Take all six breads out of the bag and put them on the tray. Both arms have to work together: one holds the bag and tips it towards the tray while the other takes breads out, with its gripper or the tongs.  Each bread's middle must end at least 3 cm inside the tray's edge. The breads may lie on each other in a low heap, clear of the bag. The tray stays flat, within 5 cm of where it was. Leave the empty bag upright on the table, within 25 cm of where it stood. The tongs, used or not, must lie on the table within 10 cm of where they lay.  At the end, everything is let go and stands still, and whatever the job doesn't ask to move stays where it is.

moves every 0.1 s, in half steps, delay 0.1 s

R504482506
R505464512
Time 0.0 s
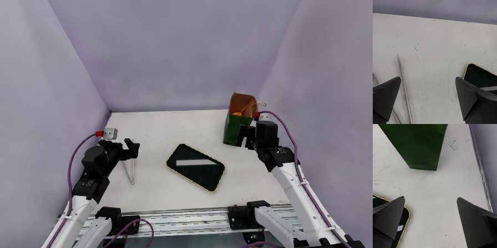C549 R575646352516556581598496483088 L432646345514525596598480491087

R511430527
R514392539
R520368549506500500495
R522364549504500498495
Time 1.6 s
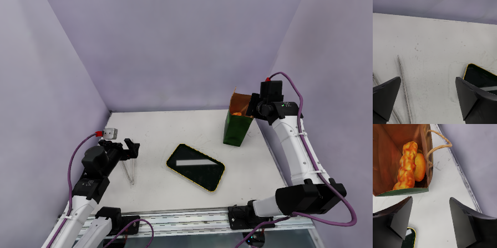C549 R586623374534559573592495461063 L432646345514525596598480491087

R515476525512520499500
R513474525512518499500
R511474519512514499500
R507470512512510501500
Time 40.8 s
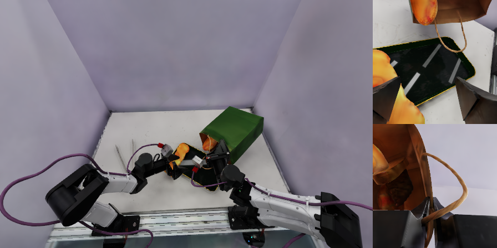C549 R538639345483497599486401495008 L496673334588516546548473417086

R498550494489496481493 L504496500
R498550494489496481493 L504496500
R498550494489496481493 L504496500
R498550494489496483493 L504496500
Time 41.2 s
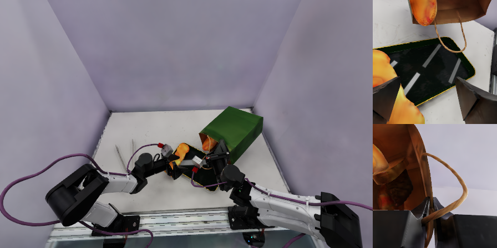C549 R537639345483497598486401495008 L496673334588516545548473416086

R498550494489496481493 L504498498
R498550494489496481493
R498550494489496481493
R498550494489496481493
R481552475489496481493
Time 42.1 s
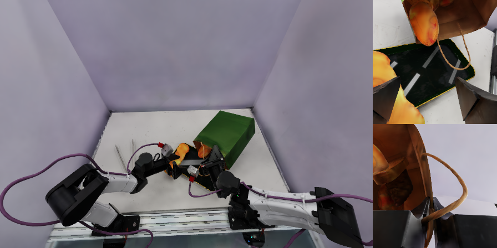C549 R531644341475502597480402497008 L496673334588515545548473416086

R537510522498508496493
R510512502
R496514498496496496493
R498514498496498496493
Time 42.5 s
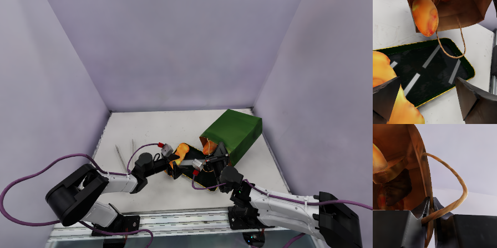C549 R537643345481502598480402498008 L496673334588515545548473416086

R502514498
R502512498
R502512498
R502512498
R483514477
R464518456
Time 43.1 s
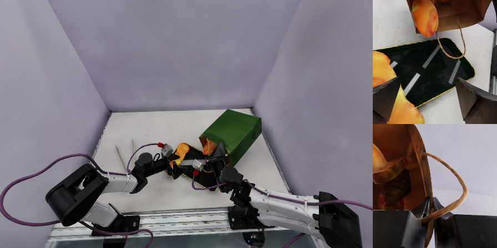C549 R537643345481502598480402498008 L496673334588515545548473416086

R487514481
R529506521498508498493
R554496538500514504493
R541496526500510502493
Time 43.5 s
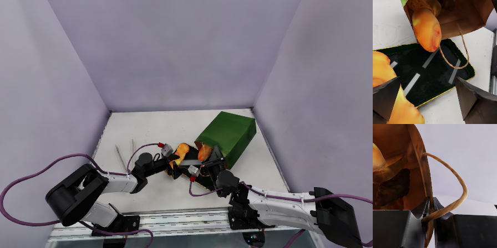C549 R534645343478504598478403499008 L496673334588515545548473416086

R510504504
R494510500498494498493
R498510500
R500510500
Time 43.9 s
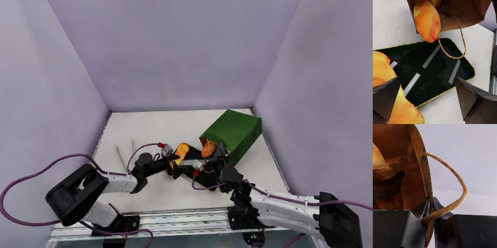C549 R537644345481503598479402499008 L496673334588515545548473416086

R502510500
R504508500
R504508500
R504508500
R514506505498500504493 L510496506498496502500
R522504511496500508493 L522492511498490504500
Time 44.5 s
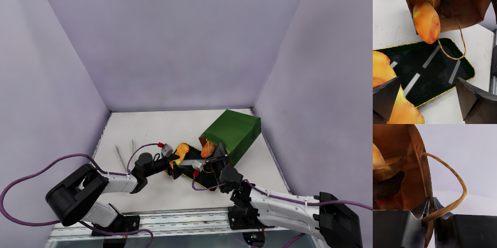C549 R537644345480503598479402499008 L496673334588515545548473416086

R537502522493498516493 L541484524496480506500
R549500530491496526493 L550480536494470510500
R554502536489494532493 L556480547489460512500
R547504534487490531493 L550488552487456513500
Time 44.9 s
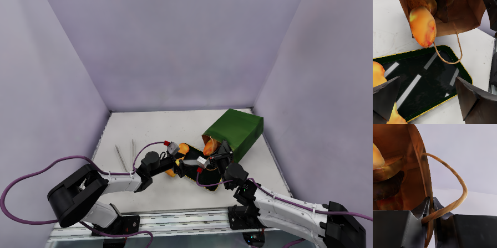C549 R543643348481502598485401500008 L505668336586515549551474418086

R527506527487486529493 L532504547485458515500
R515504523489484528493 L518516543485460517500
R507496520493484526493 L510518538487464515500
R507484518497486526493 L511514533489470514500
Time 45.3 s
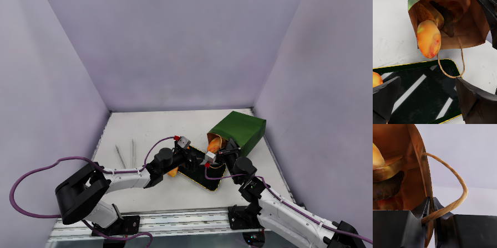C549 R551645352479508598495400507008 L513664341577520561564474428086

R507474516501490526493 L509510528491474512500
R505468514503492524493 L503508522494478510500
R503462512505492522493 L503508520496482510500
R505458512507494522493 L503508518496484508500
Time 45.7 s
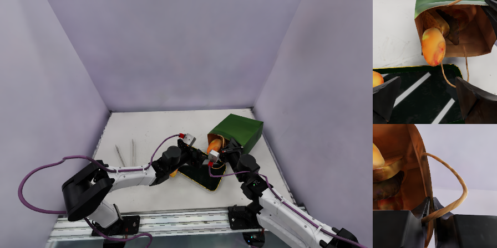C549 R553648354475511596501401512008 L517664344570525568572475435086

R507452512507496522493 L505506516496486508500
R507450514509498522493 L505504516496486508500
R505448512511498521493 L503504512496488506500
R504448510511498517493 L500506510498490506500
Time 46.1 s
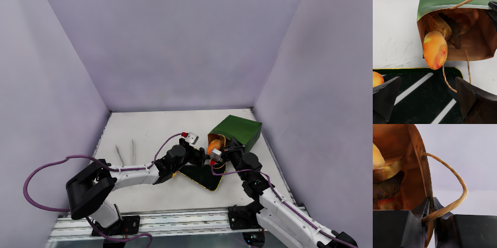C549 R555649356473512596505401514008 L519663346566527570575475439086

R502452508511500515493 L496510508498492506500
R500450506511500515493 L494510506498494504500
R502450506511502515493 L494506506498496504500
R502450506511502513493 L496504506
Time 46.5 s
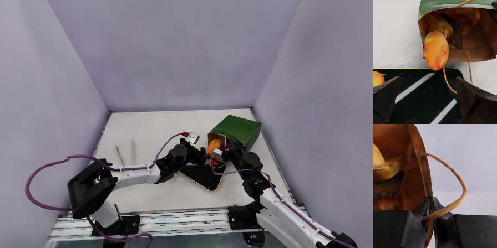C549 R555649356472513595506401515008 L519664346564528572577476441086

R502450506513502513493 L496504506
R502450506513502513493 L496502506
R502450506513502513493 L496502506
R502450506513502513493 L496502506
R502450506513502513493 L496500506
R502450506513502513493 L496502506
R502452506513502513493 L496500506
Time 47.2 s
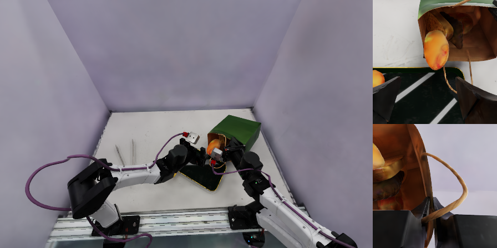C549 R555648356472512595507401515008 L519664346564529572577476441086

R502460504512502511493 L496500506
R504472502508502506493 L496500506
R504484502506502504493 L496500506
R504486500 L498500506
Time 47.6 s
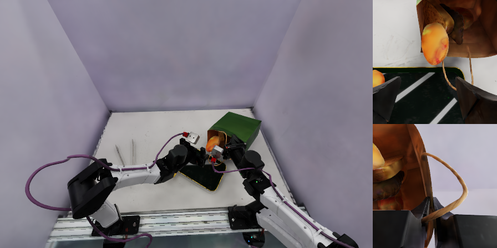C549 R555644357472508596511401512008 L519664346564529572577476441086

R504488500 L498500506
R504488500 L498500506
R504488500 L496502504
R504488500 L496504504
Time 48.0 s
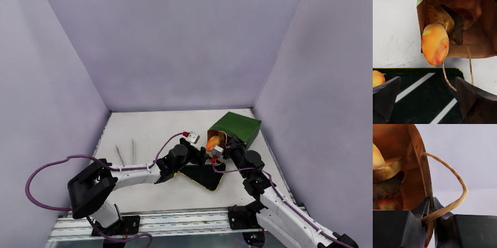C549 R555644357472508596511401511008 L519664346563529572577476441086

R504488500 L498502504
R504488500 L498502504
R502490500 L498502504
R502494500 L498502504
L498502504
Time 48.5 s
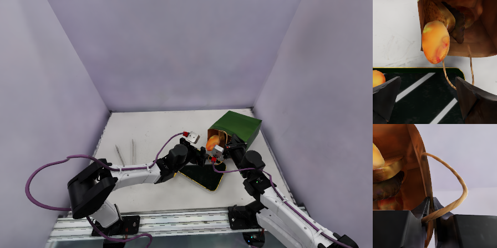C549 R555643357472506596512401510008 L518664346563529572578476441086

L498502504
L498502502
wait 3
L506504508
L513506517
L527510527502500502500
L535512534
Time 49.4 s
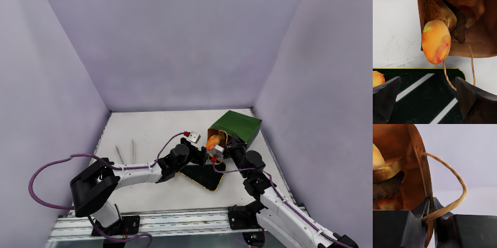C549 R555643357472506596512401509008 L520665348563530572578477442086

L540512538504500502500
L540510540506498502500
L538506540506498502500
L532502535508498504500
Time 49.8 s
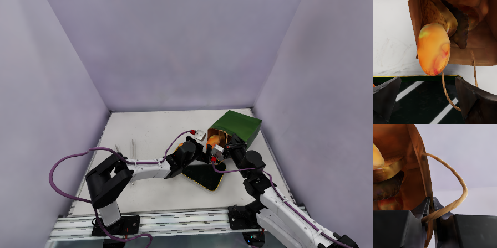C549 R555643357472506596512401509008 L527669353562531572578477442086

L523498529508498504500
L517500523506498504500
L511504519506498506500
L511506517504498506500
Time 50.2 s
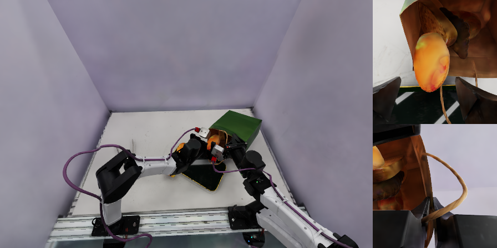C549 R555643357472506596512401509008 L531669357561529574579478443086

L509508516504498506500
L505506512504500506500
L505504512504500506500
L505504512504500506500
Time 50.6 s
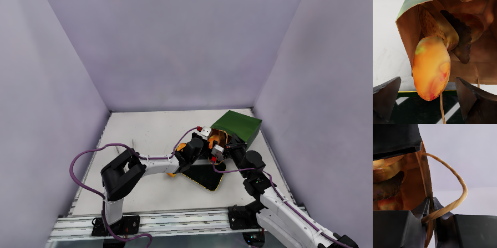C549 R555643357472506596512401509008 L533669359560530574580479444086

L505504512504500506500
L502504508504500504495
L498506506504500504495
L498504504502500504490
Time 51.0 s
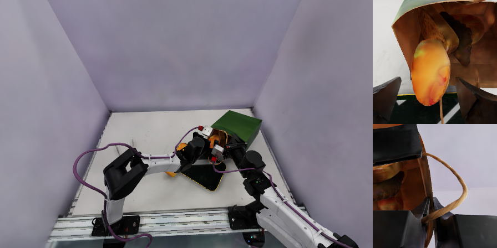C549 R555643357472506596512401509008 L534670360559530575580480444084

L498502504502500504490
L498502504504500504490
L498500502504500504490
L498500502504500504490
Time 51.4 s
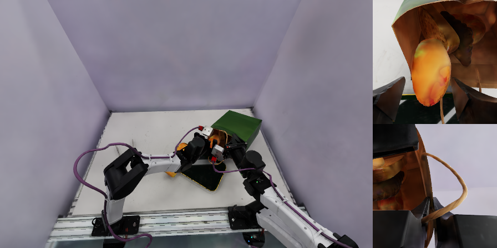C549 R555643357472506596512401509008 L534670360559530575581480444071

L498500502504502504490
L498502502502502504490
L498502502502502504490
L498500502504502504490
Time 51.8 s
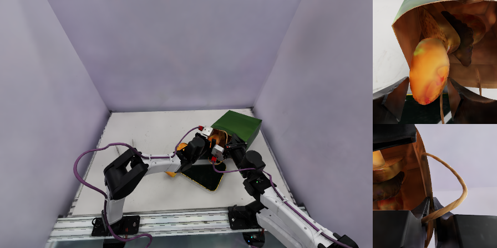C549 R555643357472505596512401509008 L534670361559530575581480444059

L498502502502502504490
L496502502502502504490
L498502502502502504490
L498502500502502504495
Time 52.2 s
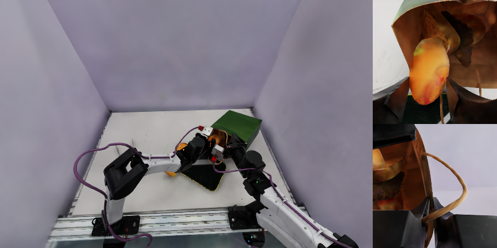C549 R555642357472505596513401509008 L534670361559530575581480444056

L498502500502502504495
L498502502502502504495
L498502502502502504505
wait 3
L496496504
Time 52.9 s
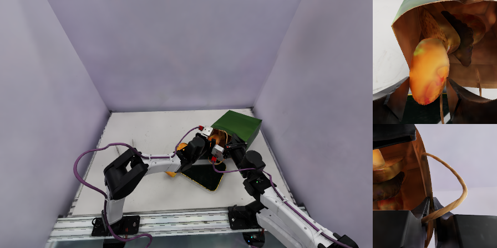C549 R555642357472505596513401509008 L534670361559530575581481444056

L496490506
R502500504 L494486502
R504500506 L492484498
R509498512 L486478493
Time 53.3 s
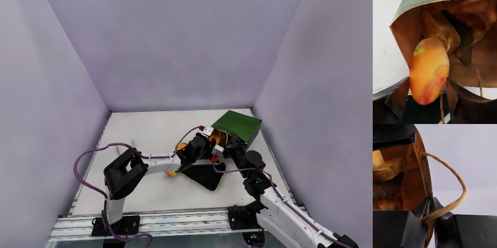C549 R555643357472505596513401509008 L534670361559531575581482444056

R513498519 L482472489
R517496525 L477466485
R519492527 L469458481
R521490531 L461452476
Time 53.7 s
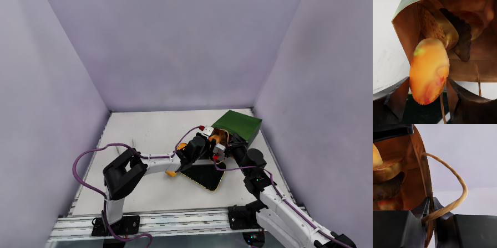C549 R557643359472506596513401510008 L534669360560531574580482443056

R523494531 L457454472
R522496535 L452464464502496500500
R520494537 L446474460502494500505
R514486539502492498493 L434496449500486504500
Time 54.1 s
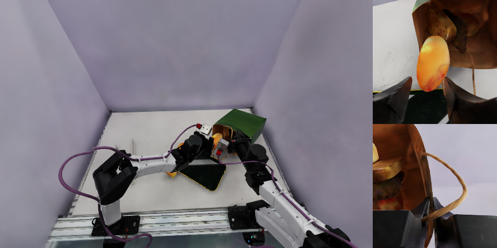C549 R563643364476507597514402511008 L530662357560530575580482443050

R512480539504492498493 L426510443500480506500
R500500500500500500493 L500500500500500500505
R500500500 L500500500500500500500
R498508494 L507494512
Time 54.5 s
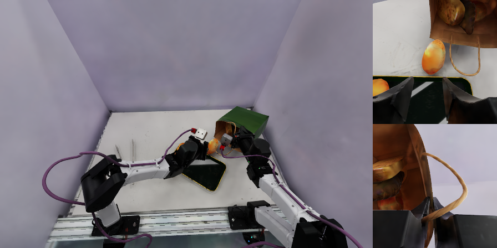C549 R566641368477506597515402510008 L524663353555531577583485446044

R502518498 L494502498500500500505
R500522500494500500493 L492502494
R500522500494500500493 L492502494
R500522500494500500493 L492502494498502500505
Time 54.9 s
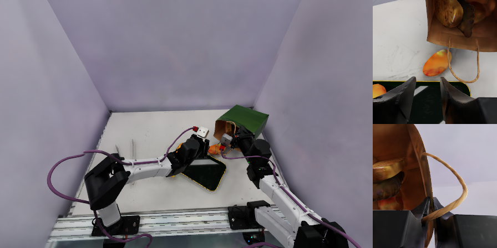C549 R566639367476505597515402509008 L526662354556531577583485446038

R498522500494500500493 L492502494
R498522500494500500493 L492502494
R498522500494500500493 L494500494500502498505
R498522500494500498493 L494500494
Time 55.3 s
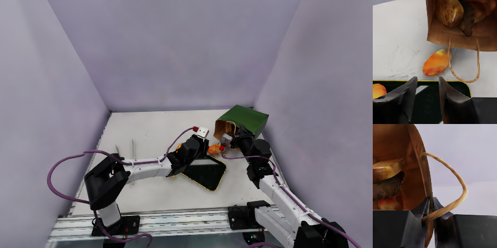C549 R566639367476505597515402509008 L526663354556531577583485446033

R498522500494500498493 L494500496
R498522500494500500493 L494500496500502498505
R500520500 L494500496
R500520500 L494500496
